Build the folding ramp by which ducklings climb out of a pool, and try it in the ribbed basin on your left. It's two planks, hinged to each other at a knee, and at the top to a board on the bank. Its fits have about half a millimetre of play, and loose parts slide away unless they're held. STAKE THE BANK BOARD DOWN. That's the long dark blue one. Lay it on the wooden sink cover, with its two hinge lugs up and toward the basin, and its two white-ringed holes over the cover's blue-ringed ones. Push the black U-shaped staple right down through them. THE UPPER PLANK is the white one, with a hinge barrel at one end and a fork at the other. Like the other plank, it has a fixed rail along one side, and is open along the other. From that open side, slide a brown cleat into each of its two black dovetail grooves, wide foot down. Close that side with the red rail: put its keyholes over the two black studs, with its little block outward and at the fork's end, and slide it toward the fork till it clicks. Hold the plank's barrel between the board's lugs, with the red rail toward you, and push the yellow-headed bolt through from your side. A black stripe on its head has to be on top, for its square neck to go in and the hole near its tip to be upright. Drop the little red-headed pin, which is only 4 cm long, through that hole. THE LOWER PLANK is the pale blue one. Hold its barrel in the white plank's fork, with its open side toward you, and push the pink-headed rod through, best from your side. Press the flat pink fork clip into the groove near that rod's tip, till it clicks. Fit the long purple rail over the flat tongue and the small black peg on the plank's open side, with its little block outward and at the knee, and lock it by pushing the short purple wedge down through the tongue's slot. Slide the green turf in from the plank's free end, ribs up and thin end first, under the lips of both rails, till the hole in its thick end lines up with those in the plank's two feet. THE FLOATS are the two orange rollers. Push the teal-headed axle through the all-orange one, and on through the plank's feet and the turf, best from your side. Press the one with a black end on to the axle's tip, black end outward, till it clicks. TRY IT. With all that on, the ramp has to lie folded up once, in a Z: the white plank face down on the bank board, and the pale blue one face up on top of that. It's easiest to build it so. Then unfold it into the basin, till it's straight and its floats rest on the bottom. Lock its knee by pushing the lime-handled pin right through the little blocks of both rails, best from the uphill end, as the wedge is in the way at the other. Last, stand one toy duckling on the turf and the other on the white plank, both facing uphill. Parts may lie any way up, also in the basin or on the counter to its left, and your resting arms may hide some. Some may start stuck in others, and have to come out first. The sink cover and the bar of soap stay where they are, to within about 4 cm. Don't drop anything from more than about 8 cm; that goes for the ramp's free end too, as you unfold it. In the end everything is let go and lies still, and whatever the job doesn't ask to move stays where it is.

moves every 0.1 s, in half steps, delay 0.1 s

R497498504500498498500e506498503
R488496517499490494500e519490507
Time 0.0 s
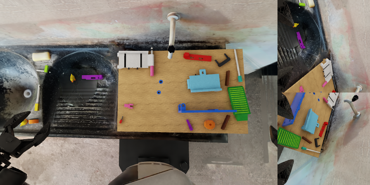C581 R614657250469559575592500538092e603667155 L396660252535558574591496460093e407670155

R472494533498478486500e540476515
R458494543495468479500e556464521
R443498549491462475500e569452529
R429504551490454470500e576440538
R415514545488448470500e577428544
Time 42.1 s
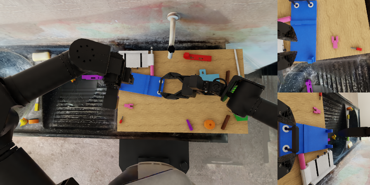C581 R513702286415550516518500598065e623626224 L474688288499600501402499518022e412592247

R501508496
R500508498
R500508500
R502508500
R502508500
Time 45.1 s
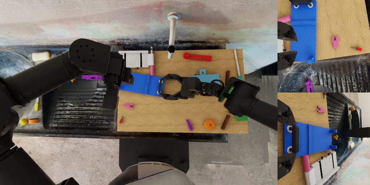C581 R512707285415550516518499598065e621628225 L474688288499600501402499518022e412592247

hold
R500504500
R500506500
R500506500
R500508500
R502510500
R502512500
R504512499
R500500500
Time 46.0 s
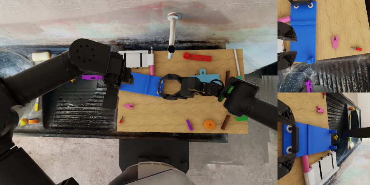C581 R512707285415549516518499598066e621629225 L474688288499600501402499518022e412592247

R500500500500500500490
hold
hold
hold
hold
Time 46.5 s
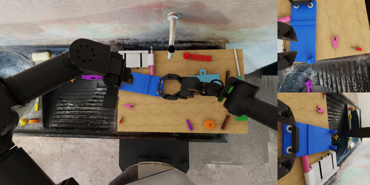C581 R512707285415550516518500598066e621629225 L474688288499600501402499518022e412592247

R502502498
R504502499500500502490
R506502499
R506502499
R506502499
R504502499
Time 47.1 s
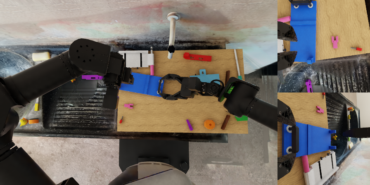C581 R512707285414548516518500598065e621629225 L474688288499600501402499518022e412592247

R504502499
R504502501
R504502501
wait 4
R502504500
R502508500502500500490
R500508500
R500510500
R500512500
R500514500
R500500500500500500490
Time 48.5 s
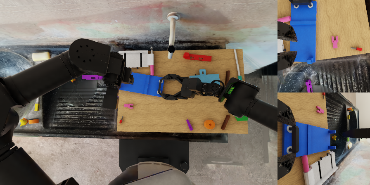C581 R512707285413547516518499598066e621630225 L474688288499600501402499518022e412592247

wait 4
R500504500
R498506500
R498508500
R498508500
R498510500
R498512500
R500514500
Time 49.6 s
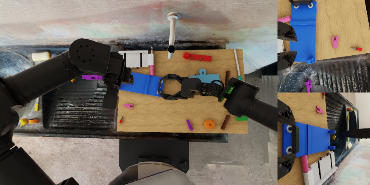C581 R512707285413547516517499598066e621630225 L474688288499600501402499518022e412592247

R500500500
R500500500500500500490
hold
hold
hold
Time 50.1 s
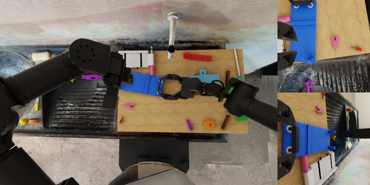C581 R512707285413547516517499598065e621630225 L474688288499600501402499518022e412592247

hold
R500504500
R502506498
R502510498
R502510498500502500490
R502512498
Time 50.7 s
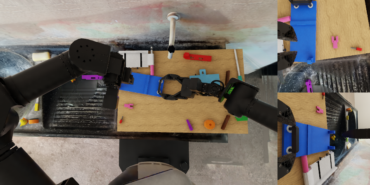C581 R512707285412546516517498598065e621631225 L474688288499600501402499518022e412592247

R502514498
R502510498
R500508498
R500508498
R500506498
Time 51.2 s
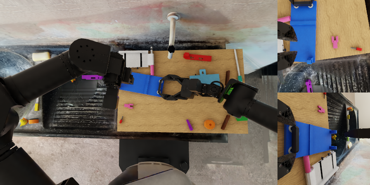C581 R512710285413546517518499598065e620631225 L474688288499600501402499518022e412592247

R500506498
R500506498
R500506498
R500508498
R500510498
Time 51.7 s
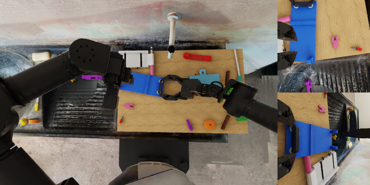C581 R512710285413546517518499598065e620632225 L474688288499600501402499518022e412592247

R500510498
R500510498
R500500500
hold
hold
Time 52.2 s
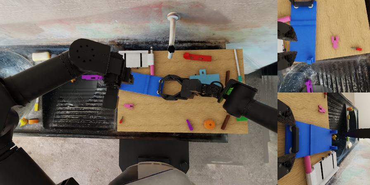C581 R512710285413546517518499598065e620632225 L474688288499600501402499518022e412592247

hold
hold
R500502500500500502514
R500502500500500502509
R500502500500500500507
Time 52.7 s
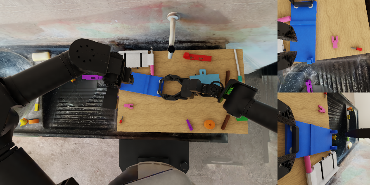C581 R513711285413546517518499598072e620632225 L474688288499600501402499518022e412592247

R496496497
R496496499
hold
hold
R500472502
R498448502
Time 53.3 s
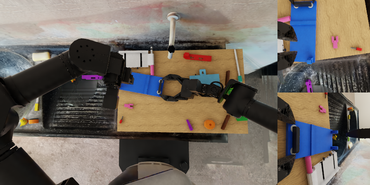C581 R512709285413546516518499598073e621631224 L474688288499600501402499518022e412592247

R500424502
R500412502
R499442504
R497478504
hold
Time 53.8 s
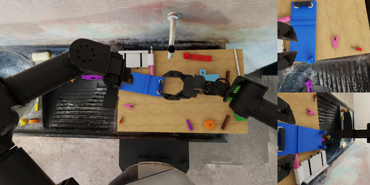C581 R512695285412545517518498598073e624625222 L474688288499600501402499518022e412592247

hold
L502502502502502498500e498500500
L503504508507508495500e494500497
L502504516509516493500e491502495
L497504520511524491500e489502494
L495506522513528490500e485502492
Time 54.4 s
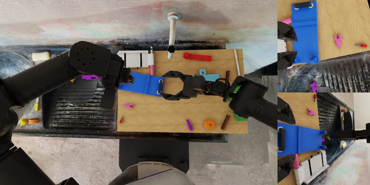C581 R512695285413546517518499598073e624625222 L475689291503600506404501527022e411592247

L487506519511530491500e481502489
L484504514509532493500e483502490
L476506511509530495500e483502490
L469506506506526499500e483502490
L470504500502520500500e487502492
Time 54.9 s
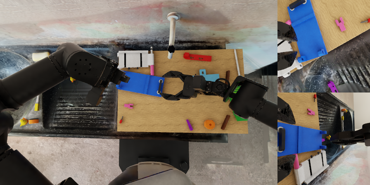C581 R512695285413546517518499598073e624625222 L470691295512598513416503554022e408592245

L476502501500516502500e491500495
L484502500500510502500e494500497
L494500501e496500497
hold
hold
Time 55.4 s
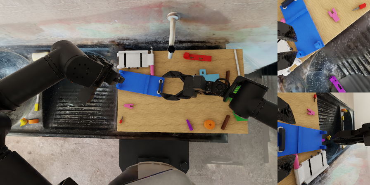C581 R512695285413546517518499598073e624625222 L466692295512598513422502562022e406592244

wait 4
L501500506502500498500e500500500
L505504523504500497500e504500503
L510510544509500493500e509502507
L516514565513500492500e515502510
L518516577515504490500e521502513
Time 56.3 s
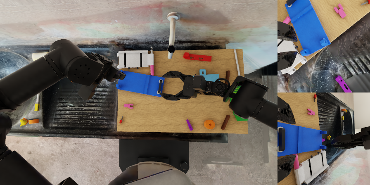C581 R512695285413546517518499598073e624625222 L468693303517597519422502563022e407593245

L520514589520510488500e522502515
L522510592522516489500e524504515
L525506588521524491500e528504516
L528502580521530493500e530504518
L530500564519536494500e530504516
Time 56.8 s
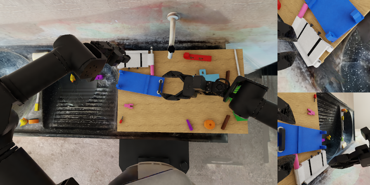C581 R512695285413546517518499598073e624625222 L475694327532589532435496576022e413593248

L528502546514542498500e530506516
L523504527512546504500e528506514
L517508510507548507500e526506514
L510510497503546508500e525504511
L501514490501540510500e523504509
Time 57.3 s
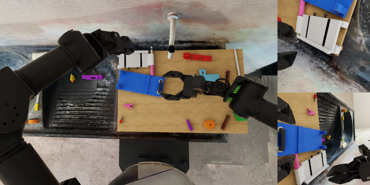C581 R512695285413546517518499598073e624625222 L481694332543587525469488594022e419594251

L496514485500534512500e519504509
L496512487499526510500e513502506
L497508492499514506500e510502503
L498506498e504502503
hold
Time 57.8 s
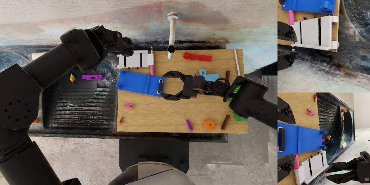C581 R512695285413546517518499598073e624625222 L481696330541590515493487599022e422595253

hold
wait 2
L502512500500500500496
L504524503
L504530503
L504528503500498500500
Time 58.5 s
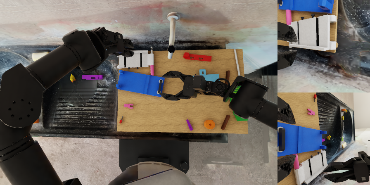C581 R512695285413546517518499598073e624625222 L481699330541590515493487599019e423596253

L505528505
L509528505
L508518503
L510514503
L509516505
